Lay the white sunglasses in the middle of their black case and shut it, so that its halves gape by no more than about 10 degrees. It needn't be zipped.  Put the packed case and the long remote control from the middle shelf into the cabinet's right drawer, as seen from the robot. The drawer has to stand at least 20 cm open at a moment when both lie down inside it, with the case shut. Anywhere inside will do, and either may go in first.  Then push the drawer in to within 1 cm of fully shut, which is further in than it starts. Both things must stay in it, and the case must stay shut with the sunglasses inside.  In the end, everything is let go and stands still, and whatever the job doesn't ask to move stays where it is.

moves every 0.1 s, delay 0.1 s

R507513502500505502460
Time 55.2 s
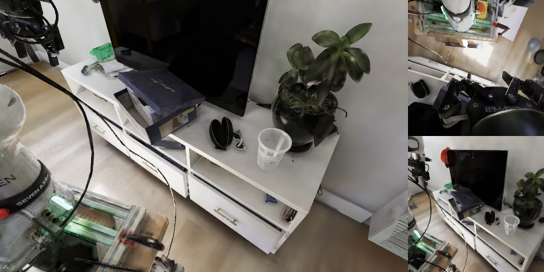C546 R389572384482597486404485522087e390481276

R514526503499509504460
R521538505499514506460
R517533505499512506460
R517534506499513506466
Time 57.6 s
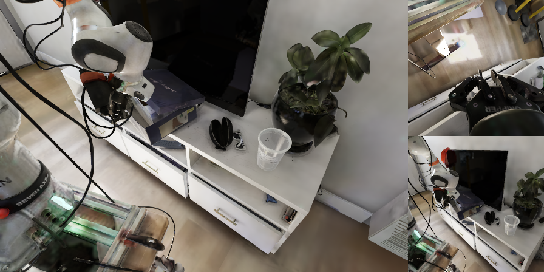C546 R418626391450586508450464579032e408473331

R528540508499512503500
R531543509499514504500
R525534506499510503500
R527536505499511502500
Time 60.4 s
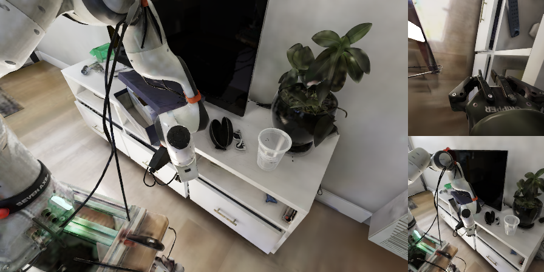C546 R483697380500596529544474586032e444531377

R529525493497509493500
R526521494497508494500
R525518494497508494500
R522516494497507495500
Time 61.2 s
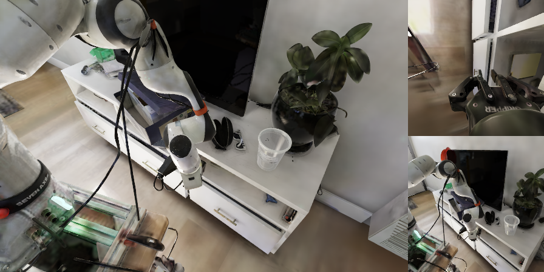C546 R494707377512596525554473579032e446543379

R514509496498505497500
R513508497498504497500
R511506497498504497500
R509504497498503498500
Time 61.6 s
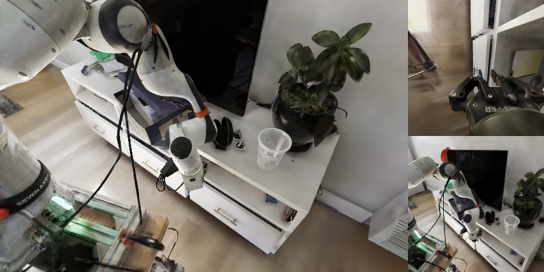C546 R496709377514596524556472578032e446546379

R507503498498502498500
R506501498498502498500
R506501498498502498500
R505501498
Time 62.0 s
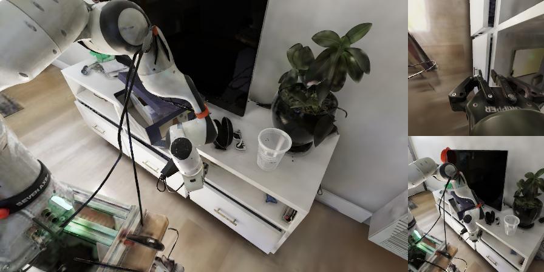C546 R496710377515596524556472578032e446547379

R504501499
R502501500
hold
hold
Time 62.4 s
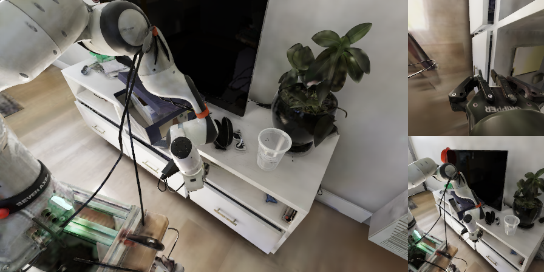C546 R498710376517596522557472577032e446547379

hold
hold
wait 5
R504513505503500499500
R507527510506500496500
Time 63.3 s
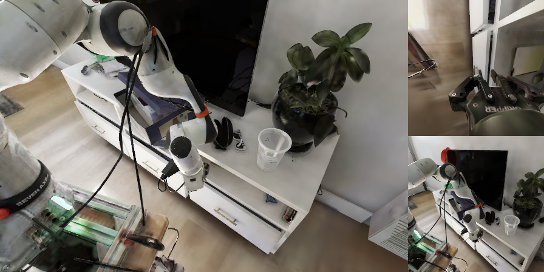C546 R498710376517596522557472577032e445548380

R507528511506499496500
R509537512507498495500
R511542514508497494500
R511535513507497495500
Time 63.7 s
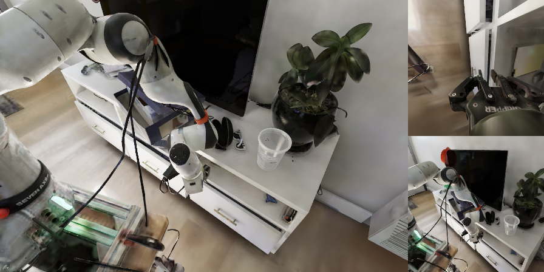C546 R499717379521594527558466574032e445555380

R512536513506497495500
R512534513505497495500
R512528513505497495500
R510526512504497496500e505528489
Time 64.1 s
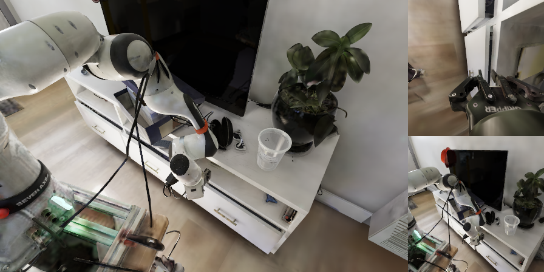C546 R501726382524592531557461572032e444565380

R509523510503497497500e507524488
R508518509502497498500
R508516507
R507514505
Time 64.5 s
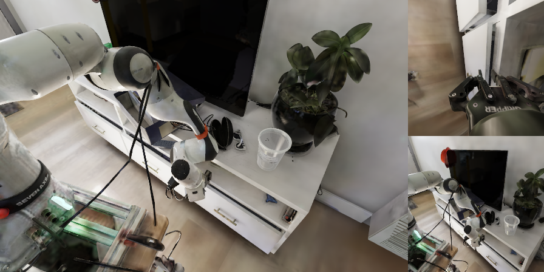C546 R503733385525590534555457572032e444572378

R506513503
R504511502e514508485
R503511501e515508485
R504511501
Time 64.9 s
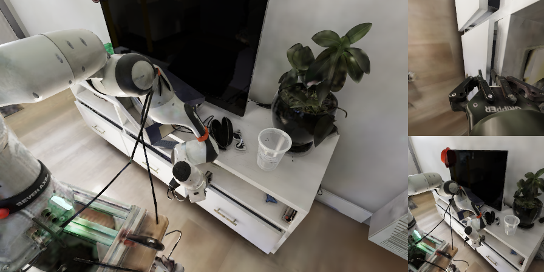C546 R504736386526590535554457572032e444576377

R505511501
R505508501
R502507501
R501505501
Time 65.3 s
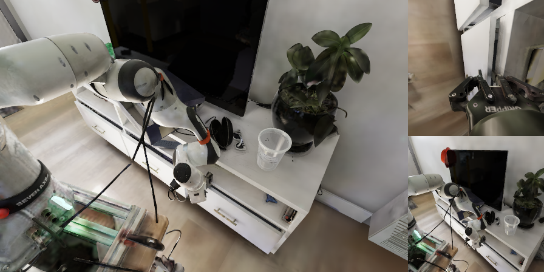C546 R505738386526590535555456571032e446577374

R501503500
R501503500
R501503500
R501503501
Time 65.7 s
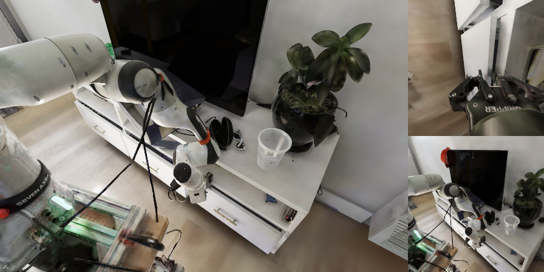C546 R505738386526590535554456572032e446578374

R501503501
R500503501
R500502501
R500502501
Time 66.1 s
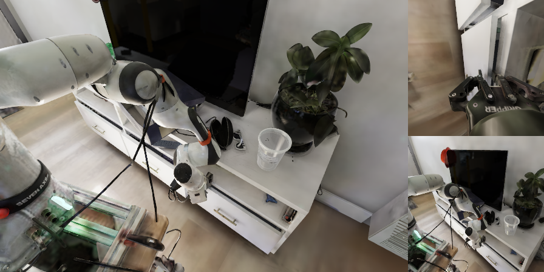C546 R505738386526590535554457572032e447578373

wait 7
R497502497
R494502493
R491503489
R488503484499500501500
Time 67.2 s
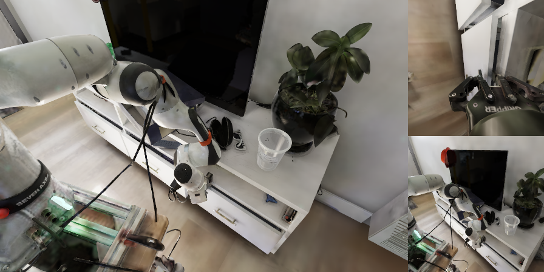C546 R505739386526590535553457572032e447578373

R482503477497500502500e507493497
R477503470495501504500e508491497
R470502460493501506500
R464502452491501507500
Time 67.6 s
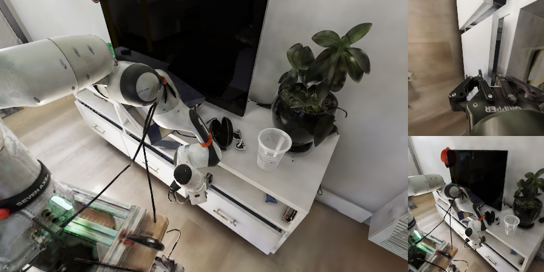C546 R504739385525590535553457573032e449577372

R458501445488501509500
R454501440486500510500
R451500437485501510500
R450500437486501511500
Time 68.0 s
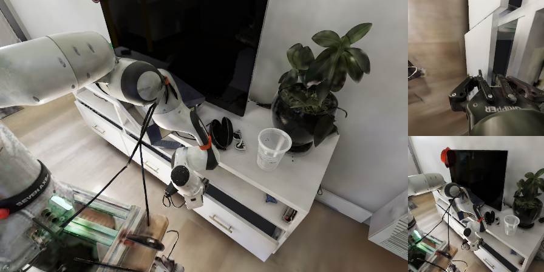C546 R498739375521594528555465576032e450575372

R459499450489502509500
R459497451490502509500
R460495452490502509500
R468493463492502507500
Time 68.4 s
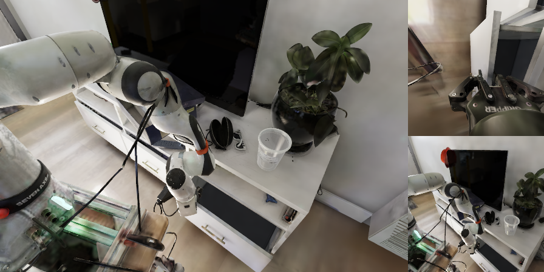C546 R489741363514597519556477579032e451574371

R466492460491502508500
R463491458490502508500
R469490465492503507500
R466490461491503508500e506489498
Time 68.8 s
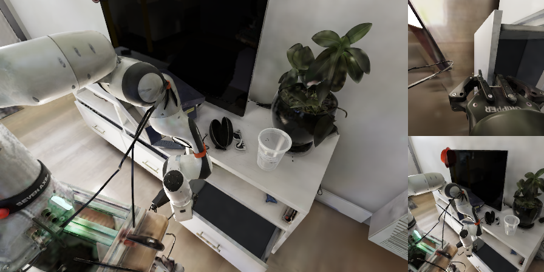C546 R483741355509599512557485581032e452574370

R465490460491503508500
R468489463492502507500
R468489464492502507500
R470489467492502506500
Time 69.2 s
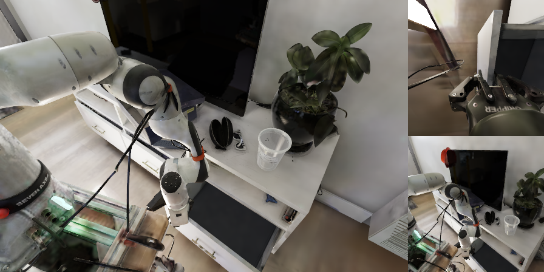C546 R477741347504600505558493581032e453574369

R472489470493503506500
R476489475494503505500
R478490477494502505500
R479490479495502504500
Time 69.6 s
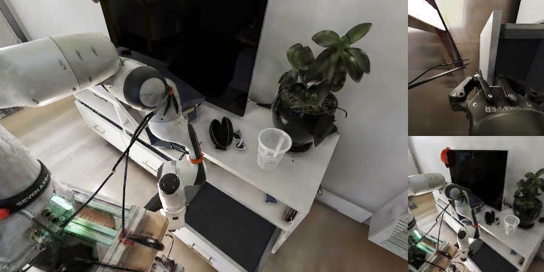C546 R473741341501600501558499582032e454574368

R480490479495502504500
R480490479495502504500
R479490478495502504500
R479490478495503504500
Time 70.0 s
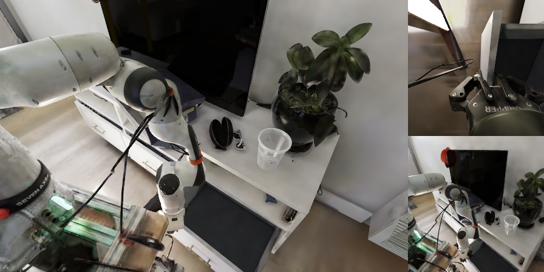C546 R472741339499600499558501582032e455574367

R480490480495503504500
R482490482495503503500
R484490484496502503500
R485490486497502502500
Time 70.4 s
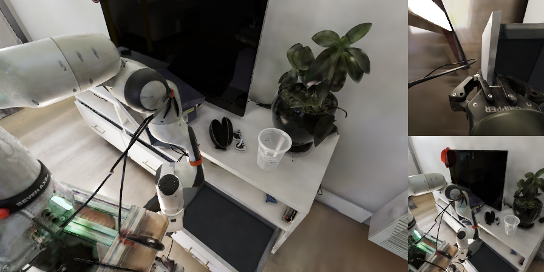C546 R470741337498600497558504581032e455574367

R485491487497502502500
R485491487497502502500e501493502
R486491487497502502500e501493502
R488491490497501502500
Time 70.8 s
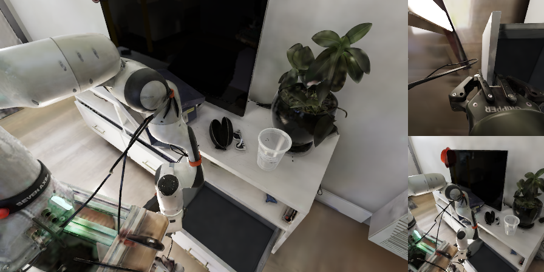C546 R469740336497600496558505581032e455574367

R492492494
R496493499
R501495503
R504498505
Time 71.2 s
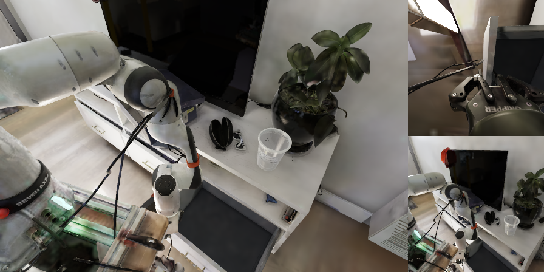C546 R465738333495600493559508580032e455573367

R506500505
R506502505
R506503504
R505503503
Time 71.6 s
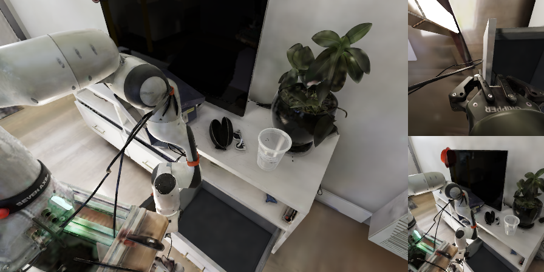C546 R465737333495600493559509580032e455572367

R505503503
R504504502
R503503501
R502503500
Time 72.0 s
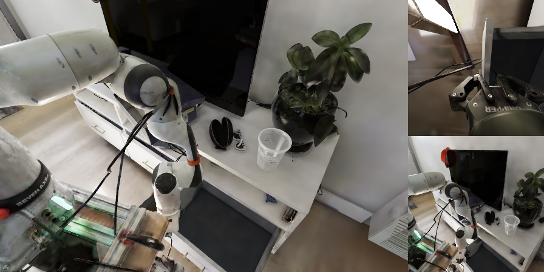C546 R466737334495600494559508580032e455572367

R500503499
R500503498
R499503498
R500503498
R500503498
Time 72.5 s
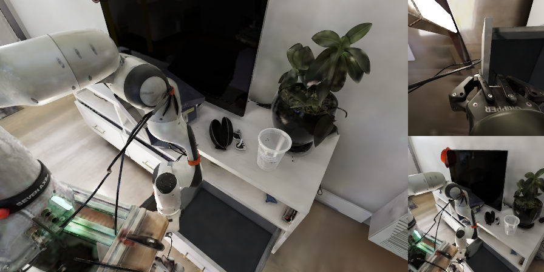C546 R467738334496600494559508580032e455572367

R500502499
hold
hold
hold
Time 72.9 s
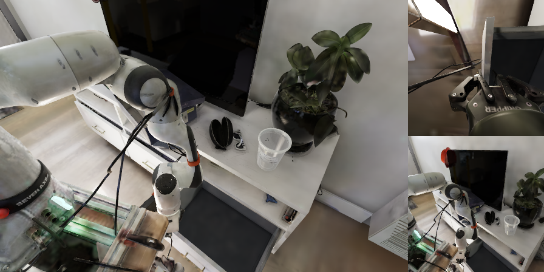C546 R466738334496600494559508580032e455572367

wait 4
R502486503
R505473506
R502466520505504501540
R498462532509507501540
R491465544514511502540
R486470550517514503532
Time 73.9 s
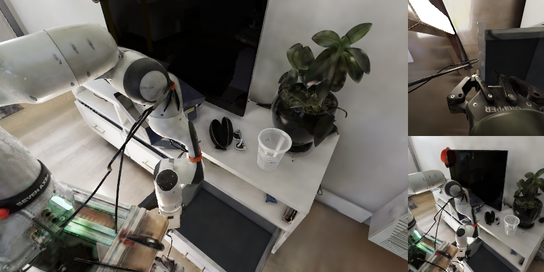C546 R468734339496600498562504578047e457567367

R484475544515512504524
R483478543515513504515
R484479545516514504507e508472494
R485481540515513504500e505475496
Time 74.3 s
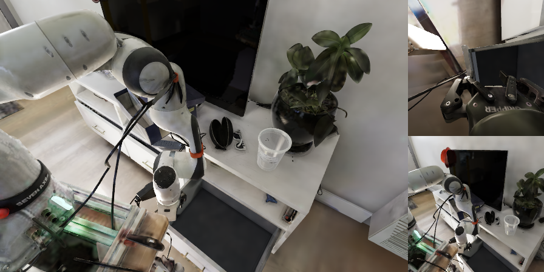C546 R466729352495599514571494570075e460560365

R484480542515513504500
R483479545515513504500
R484480541514512504500
R484480543515513504500
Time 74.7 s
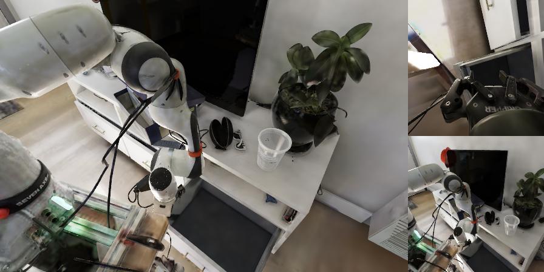C546 R463727362495596527578487561075e461556364

R485479544515514504500
R486480539514513503500
R485480541515513504500
R485480544516514504500
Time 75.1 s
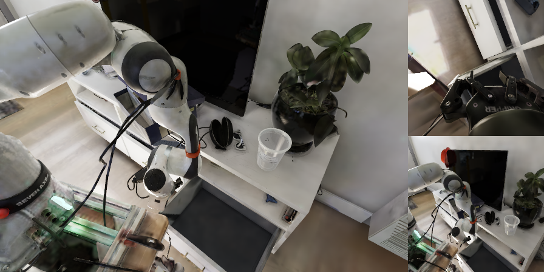C546 R460725376498590543586480547075e463554362

R486481538514512504500
R487483537515514505500
R487484537516515505500e505498492
R489488536518518506500e507505488
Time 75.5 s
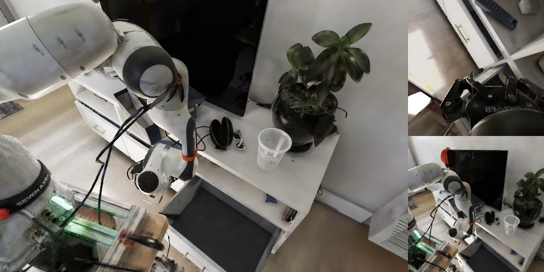C546 R458722388503583556591475532075e465554359

R489492533519519507500
R489497530519520508500
R490500528519520509500
R491502527520520509500
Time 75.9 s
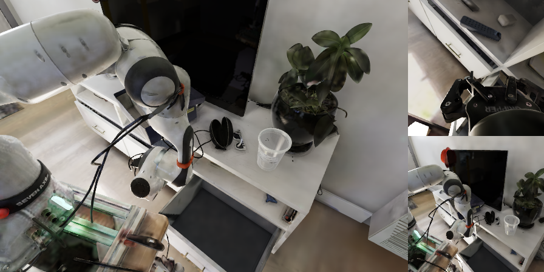C546 R457719398511572569596475511075e467557355

R493503528520520509500
R494505529520520509500
R494505531520520509500e498539487
R494505530519519508500e495538492
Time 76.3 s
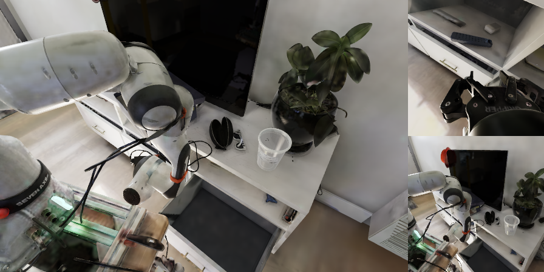C546 R457720405522558578597481487075e469566349

R493505528517517508500
R492504525515514507500
R493503519511510506500
R495502515510508505500
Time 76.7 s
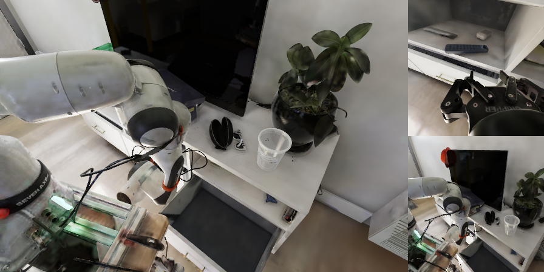C546 R456721411533548582594488469075e468575347

R496501514509507505500e493514504
R496500515510508505500e492514507
R494500516510508506500
R491500518510507506500
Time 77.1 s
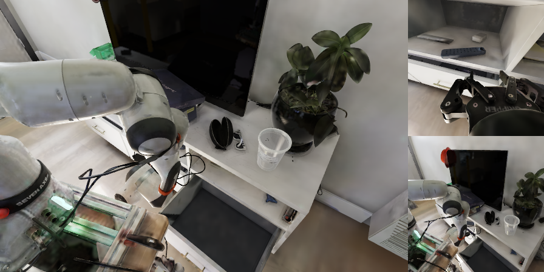C546 R457722413539542582591492460075e467579346

R490500516508504505500
R490500513506502504500
R491500510505501504500
R492499509504500503500
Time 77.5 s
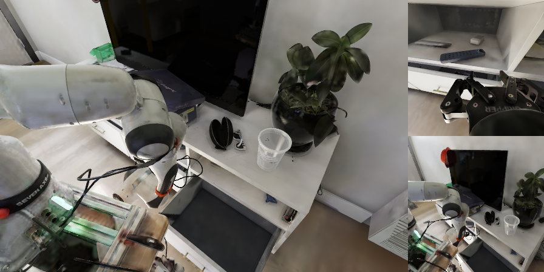C546 R457722415543539582589496455075e465583346

R492498509503500503500e495500510
R492497509503499503500e496499511
R491498508503499503500
R493498506502499502500
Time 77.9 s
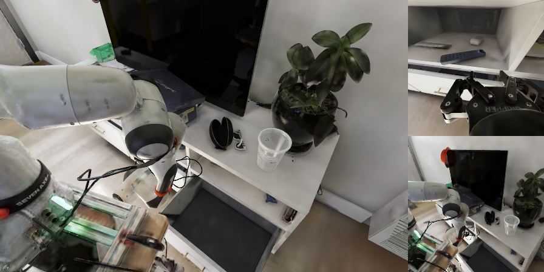C546 R456722416543538582589498454075e465583346

R497499503
hold
R502500498
R502500497
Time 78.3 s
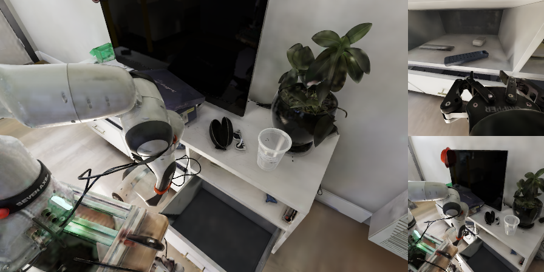C546 R454722418541537583589501455075e464583348

R502500498
R501500498
hold
hold
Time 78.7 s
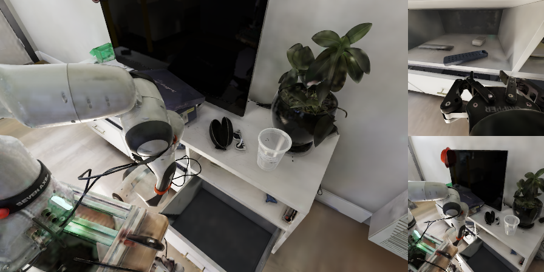C546 R455722418542537583589500455075e464583348

hold
R490498511500497496512
R479497522501494492512
R476498524500493491510
R469499531501492489500
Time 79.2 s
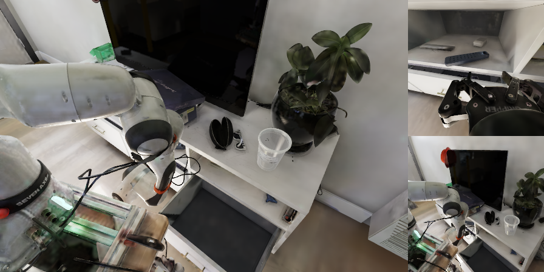C546 R453721420541536584590498457087e463584350

R466501534501491487500
R472502529500493489500e479512523
R471503530500492488500e477513524
R469502532500492487500
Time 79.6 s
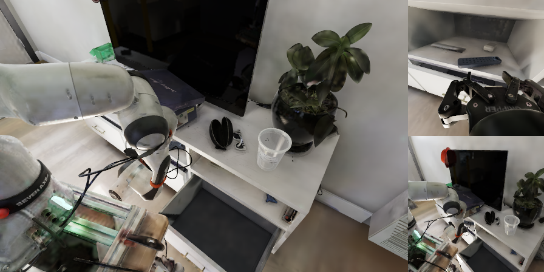C546 R444720428537531588593490464087e458586356

R474501529500493488500
R473502530501493488500
R475502529501493488500
R478503526501493489500
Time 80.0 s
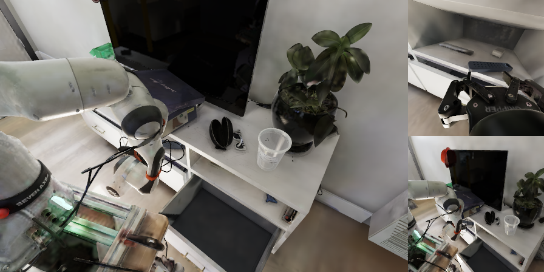C546 R438719436534527590594482470087e452587363

R485503525500494491500
R493504522500496493500
R500504518500498495500
R503506511500499496500
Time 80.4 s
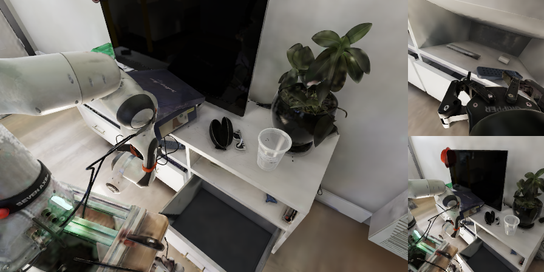C546 R432719444531523592594475475087e443587372

R503507508499499497500
R501508508
R501507509
R501508509
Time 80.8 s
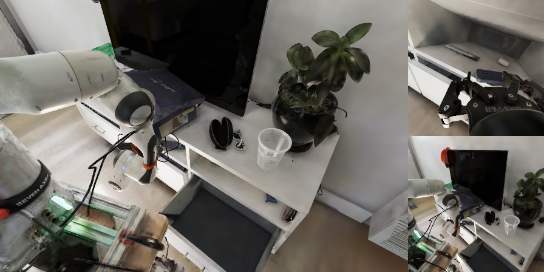C546 R433719447531522593593473475087e441587374

R501509509
R501510508499499501500
R500510506
R498510503
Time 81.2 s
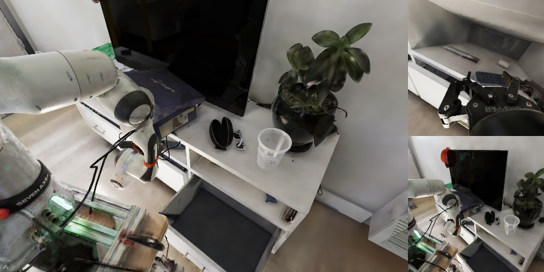C546 R435718450531520593593472475087e439587375

R497509501
R498509500
R499509499
R499509499
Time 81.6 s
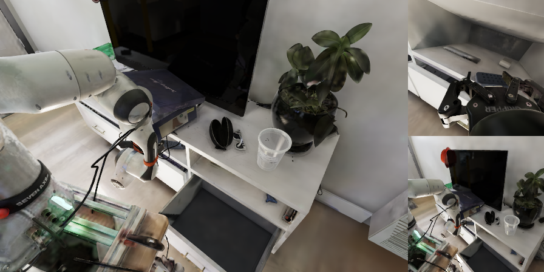C546 R434718451531520593593473475087e438587375

R499508500
R498505500
R499503501
hold
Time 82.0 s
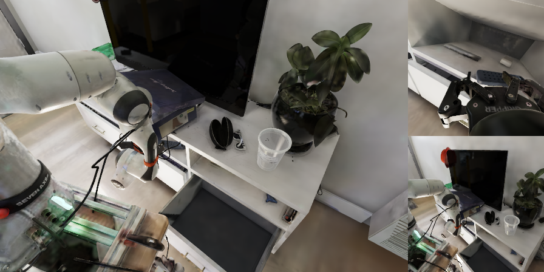C546 R434721450530522593593473476087e438588375

hold
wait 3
R502499503
R505499506
R507499509
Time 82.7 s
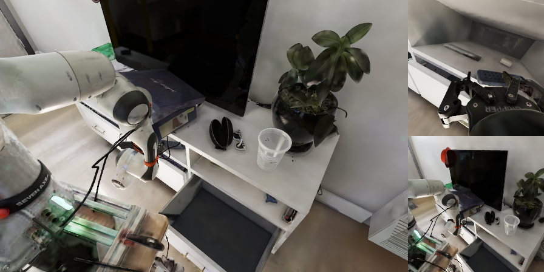C546 R434721451530522593593473476087e437588375

R509499511499501500500
R509500512
R508499513
R505499511
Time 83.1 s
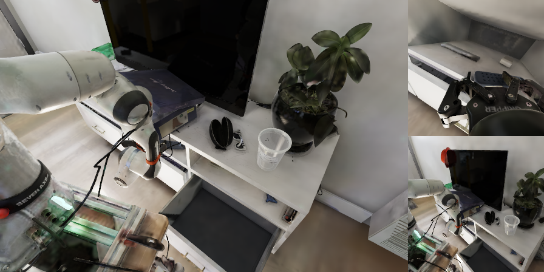C546 R437721453531522592593472476087e437588375

R502498507
R505498501500502500500
R508499495
R511499488500504500500
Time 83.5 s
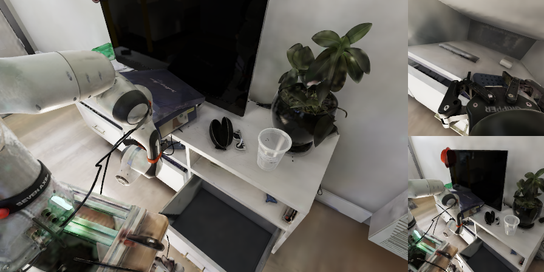C546 R438721455531522592593472475087e437588376

R513499482500506501500
R514498477500507501500e518499487
R515498471500508501500e520499485
R515498468499509500500
